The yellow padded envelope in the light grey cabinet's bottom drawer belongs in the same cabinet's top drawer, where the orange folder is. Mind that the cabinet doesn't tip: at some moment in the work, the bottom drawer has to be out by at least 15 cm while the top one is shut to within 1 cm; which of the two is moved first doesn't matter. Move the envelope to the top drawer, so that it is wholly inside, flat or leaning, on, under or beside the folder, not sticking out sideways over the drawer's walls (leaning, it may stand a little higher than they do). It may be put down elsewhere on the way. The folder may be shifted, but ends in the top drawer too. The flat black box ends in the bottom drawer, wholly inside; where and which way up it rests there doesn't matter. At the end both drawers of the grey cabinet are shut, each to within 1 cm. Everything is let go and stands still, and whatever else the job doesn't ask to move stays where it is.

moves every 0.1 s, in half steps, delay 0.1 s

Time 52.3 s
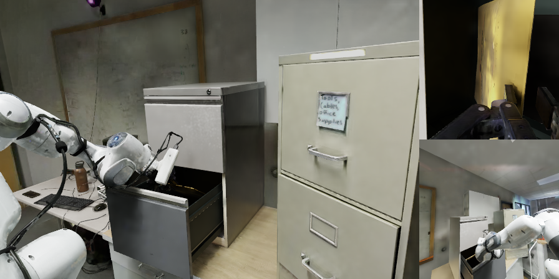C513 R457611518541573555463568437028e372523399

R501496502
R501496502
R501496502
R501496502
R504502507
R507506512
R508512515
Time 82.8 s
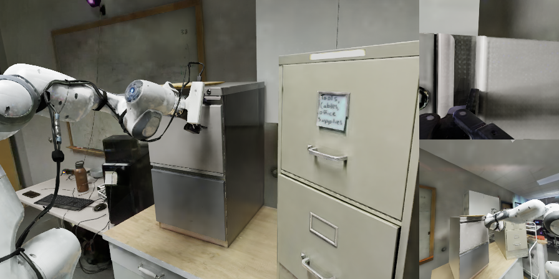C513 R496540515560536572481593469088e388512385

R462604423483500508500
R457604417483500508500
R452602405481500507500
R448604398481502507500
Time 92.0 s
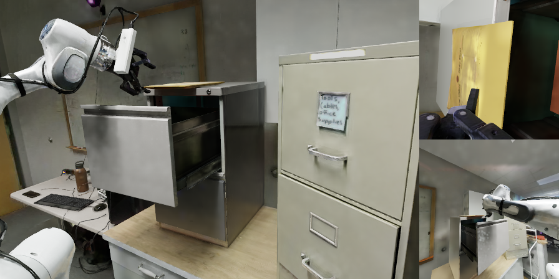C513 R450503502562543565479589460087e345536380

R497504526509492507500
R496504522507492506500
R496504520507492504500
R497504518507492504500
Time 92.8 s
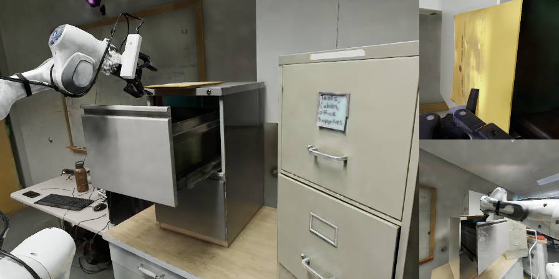C513 R449505509558542569479590463087e347533381

R498500499503496503500
hold
hold
hold
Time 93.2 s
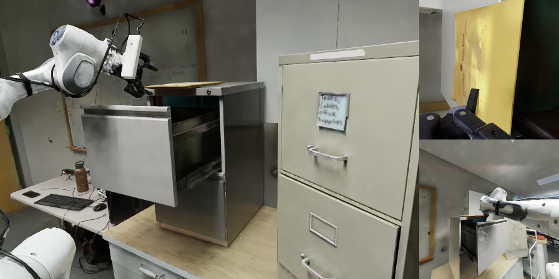C513 R449505510558542570479590463087e348533382

R499502496
R502502494
R502502494
R502502492
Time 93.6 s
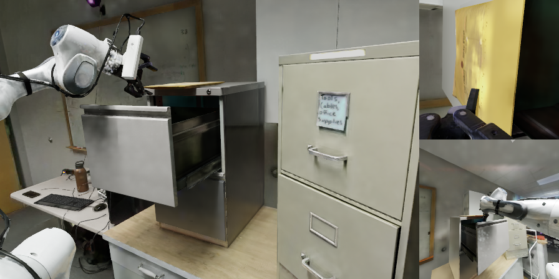C513 R449505510556542571479591464087e348533382

R502502492
R500502492
R500504494
R497504495
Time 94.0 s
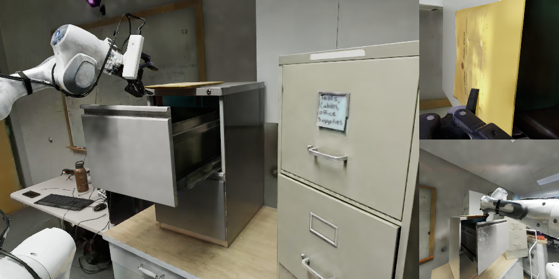C513 R450505510556542571479591464087e348533382

R497502497
R494502498
R496500499
hold
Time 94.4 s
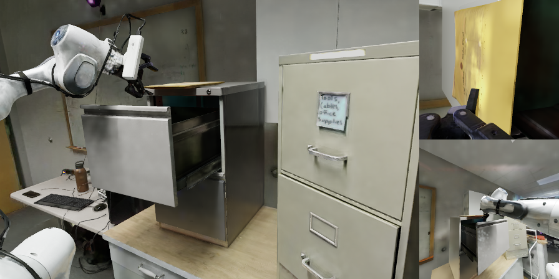C513 R449505510556542571478591464087e348533381

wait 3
R507500519
R516502540
R524504563502500499500
R530502583
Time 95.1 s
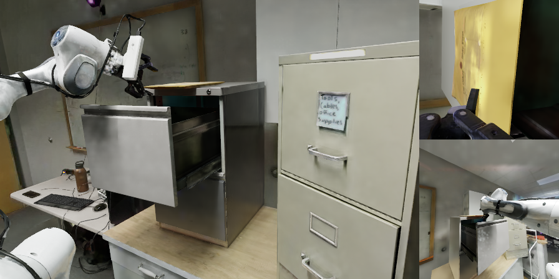C513 R450506511557542571479591463087e348533382

R534498595
R534492599
R531486590505498504500
R527484580505498504500
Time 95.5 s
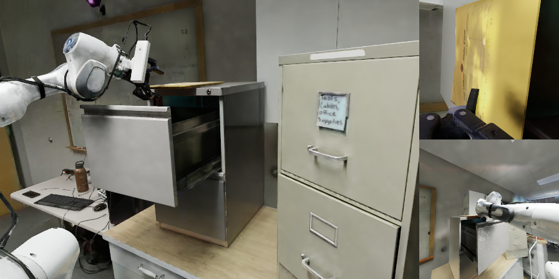C513 R454508521558541570481591463087e352532390

R526482572505496505500
R523484567505496505500
R516470554505496505478
R511456543505498505478
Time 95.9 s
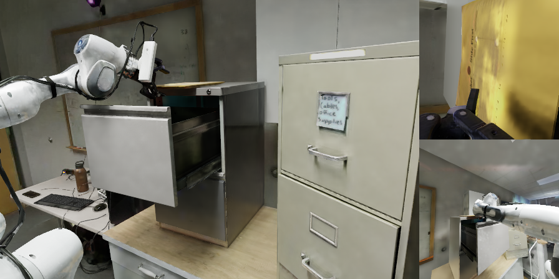C513 R458508528559540571481591464086e357531396

R505442535505498505460
R501440527502498507469e549472512
R499442525500498508460e552470508
R500442521498496508467
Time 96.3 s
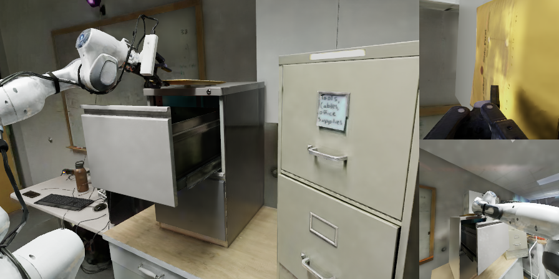C513 R459501530559538571482592466049e360530399

R500442521498496508460
R503442519498496508466
R501458517498498508476
R501474517498498508485
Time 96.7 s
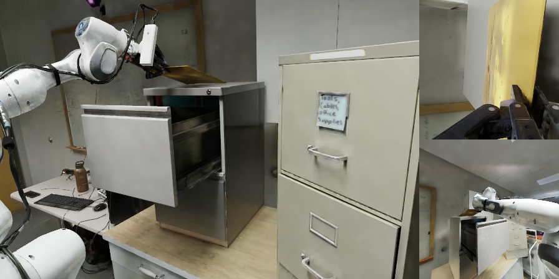C513 R459493531558538572482592466014e364528399

R500486516498500506487
R500492516498500506487
R498492516498500506487
R500492515
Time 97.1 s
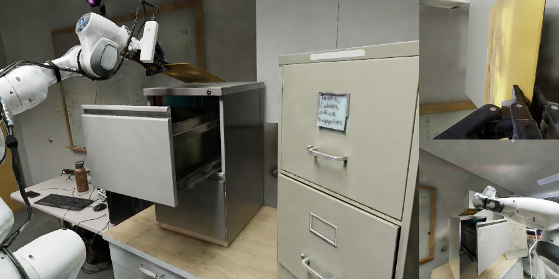C513 R459492531557539572481592465013e366527400

R501490513
R500492508
R498494506
R497500503
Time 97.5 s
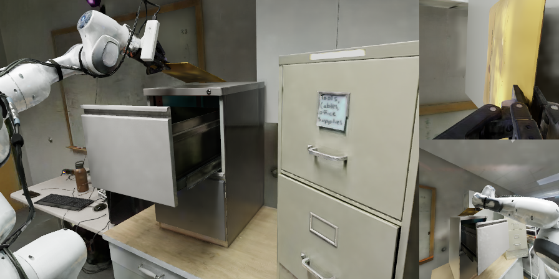C513 R460491533557540572479591465013e368526400

R496502501
R498506499
R498506499
R498504499
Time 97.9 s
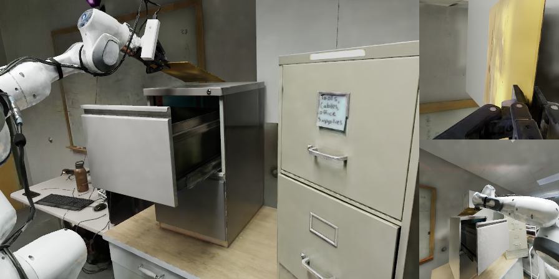C513 R459490533556541572479591465013e369525400

R501504498
R501502498
R501502496
R487500471
R475496447
R464494421
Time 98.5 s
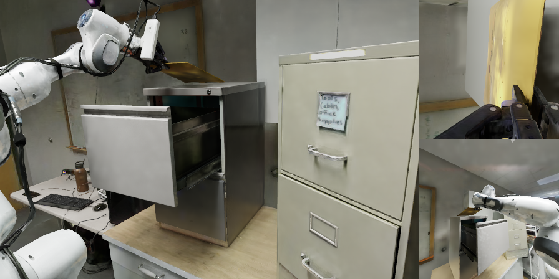C513 R458490533556541572479591465013e368525399

R456494405
R454496398499502496490
R468500416
R470500415500502494490
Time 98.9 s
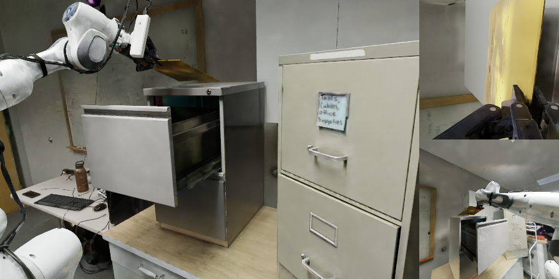C513 R452488522555541573478591465013e361525391

R471500411500502494490
R466496399
R470494415
R467492412
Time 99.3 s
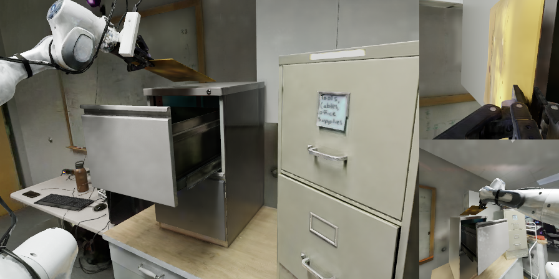C513 R447488512556541572479591465013e355527384

R464492407
R460490397
R467490412
R465490411505500497490
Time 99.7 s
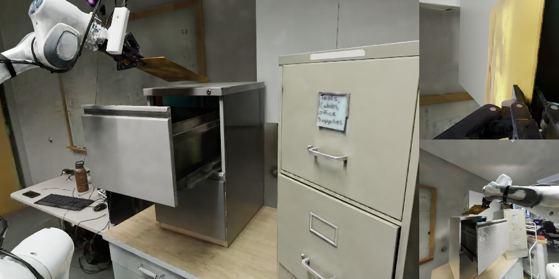C513 R442487501556541572479591464013e349530377

R464490407505500497490
R460488397505500497490e454540433
R467488412e462534442
R466488407
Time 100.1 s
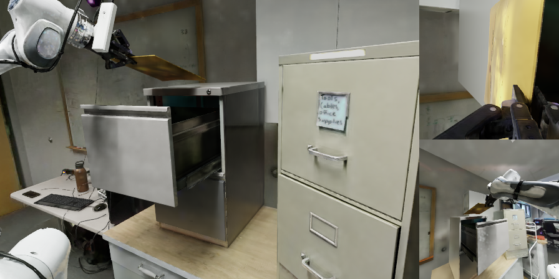C513 R436485491556541572479591465013e344534370

R465490403
R463488394
R469490410
R472502409498500499490
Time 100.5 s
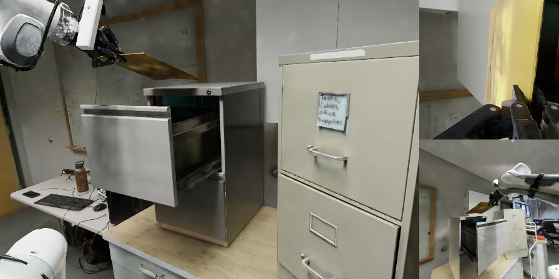C513 R431484480556540572479591465013e340538363

R475516406493500502490
R478524402491500504490
R493534438480498511490
R509546476470496519490
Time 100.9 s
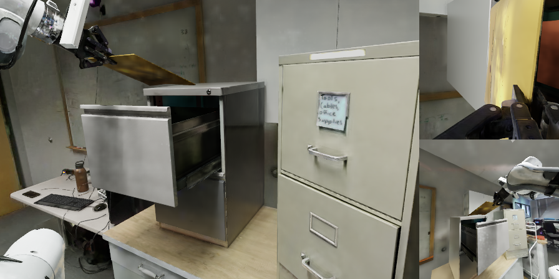C513 R427487470556546569476589461013e338541358

R527552514467496520490
R540546542470496519490
R541530553477496516490
R543528560484496512490
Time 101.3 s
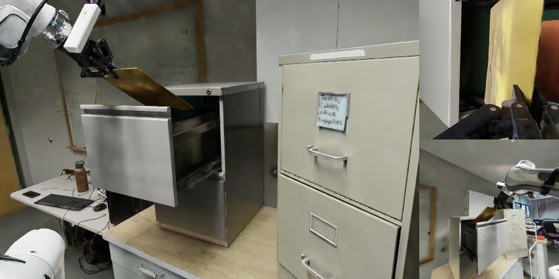C513 R429498470552561560468578447013e340538359

R540528563491496510490
R534528557494496507490
R533530559496496505490
R536530564
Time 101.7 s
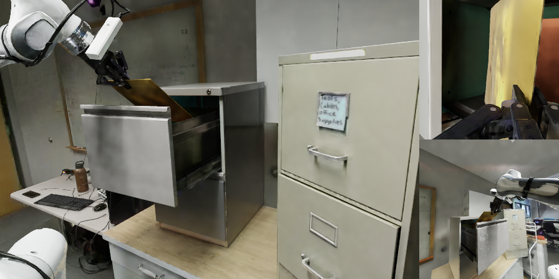C513 R435507478548569554464572440013e345532365

R535526562502496501490
R537530567504496501490
R539534567503498503490
R538534565
